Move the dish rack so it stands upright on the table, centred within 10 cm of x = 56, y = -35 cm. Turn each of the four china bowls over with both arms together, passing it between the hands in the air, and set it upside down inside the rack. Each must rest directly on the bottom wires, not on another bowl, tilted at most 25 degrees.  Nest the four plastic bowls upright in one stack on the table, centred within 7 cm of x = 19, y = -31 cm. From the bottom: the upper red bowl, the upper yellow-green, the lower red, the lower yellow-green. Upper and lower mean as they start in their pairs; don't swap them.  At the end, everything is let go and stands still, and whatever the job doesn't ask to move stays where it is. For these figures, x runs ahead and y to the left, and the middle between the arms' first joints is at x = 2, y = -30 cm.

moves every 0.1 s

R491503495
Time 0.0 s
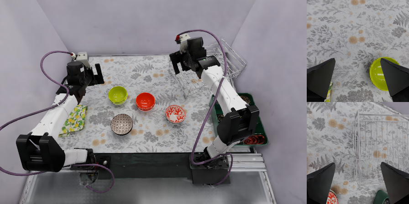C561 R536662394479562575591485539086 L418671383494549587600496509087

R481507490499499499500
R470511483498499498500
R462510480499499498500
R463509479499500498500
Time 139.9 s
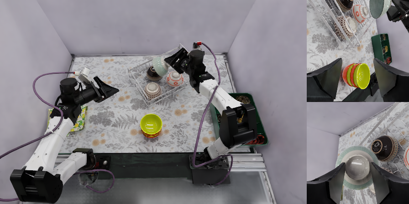C561 R518660401455529585564577507048 L451663355562535570562424482061

R520516538497501469490 L478520486500515527506
R522516537498501469490 L478519485500515527508
R523517537498501469490 L477519485500515526500
R524516537498502469490 L477519485500515526500
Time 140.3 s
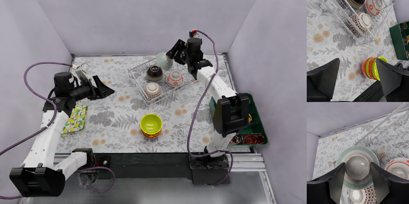C561 R522661413464538585582557509048 L444663355559545567577443471070

R525516538498502469490 L477518486500514526500
R525515537497502468490 L476518486500514526500
R525515537497502468490 L475516487500513527500
R526516536497502468490 L473516488500512527500
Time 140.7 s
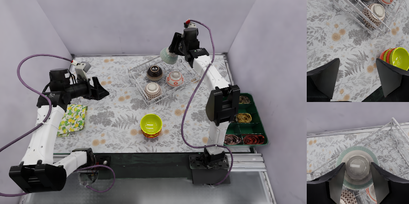C561 R527662426476544587594533509048 L437662354554554565584466459070

R527517535497503468490 L473516488500511527500
R526521531497503473490 L475516487499510524500
R524523526496502478490 L479516488498509520500
R522524520496502483490 L483515488497508516500
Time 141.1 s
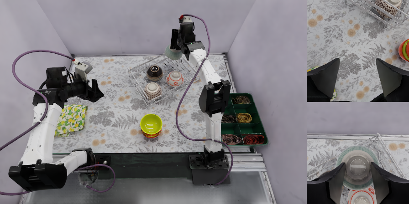C561 R531665437487547587599511509048 L431663354546561564586487450070

R520519517496502487490 L486515489496506513500
R517514511497502491490 L490514489495505509500
R512513506498502494490 L492512490495504507500
R509514502498502496490 L494511490494503506500
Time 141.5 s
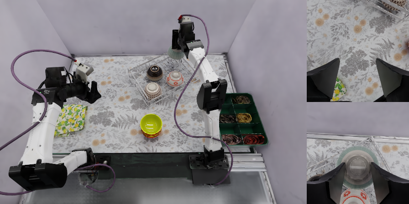C561 R534668441491549587600504509048 L428663354543564564585497447070

R507515501498502497490 L495511490494502505500
R507518501498502497490 L495511490494502504500
R507518502498502497490 L496512490494502504500
R506516503 L496511490494503504500
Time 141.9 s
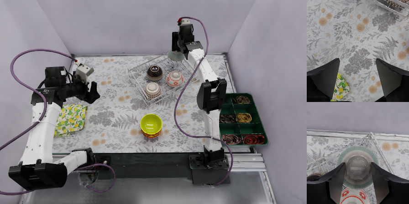C561 R535672440491551586600503509048 L427663354541565564584501446070

R506511503 L496511490494502503500
R506510503 L497510490494502502500
R506509502 L498511490494501501500
R506505502 L499511490493501501500
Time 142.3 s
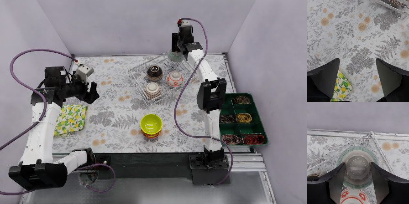C561 R535673440492551586600502508048 L426663354540565564583503445070

R506503502 L499511490493501500500
R505504502 L500511490493501500500
R504505501 L500510491494501500500
R503504500 L501507493495500500500
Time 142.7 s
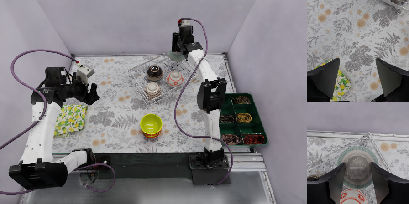C561 R536673441493550586600501507048 L426665352540568561583501444070

R502504500 L501504495
R501503500 L501503498
L500501500
hold
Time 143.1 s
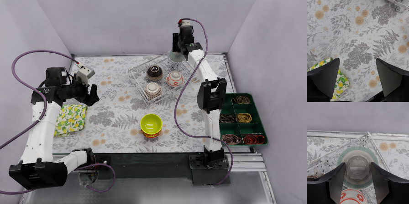C561 R536674441494551586600501507048 L426666351540570560583500445070

hold
hold
hold
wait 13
R499510500
